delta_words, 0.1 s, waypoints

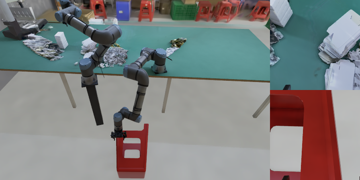R -149 1471 817, 0 98 -20, -100 -1 -4, 88. L -626 674 1624, -14 87 46, 97 2 25, 87. Camera 1838, 0 69 72, 100 0 0

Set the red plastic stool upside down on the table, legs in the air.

R right 2 down 58 near 14 tipaway 0
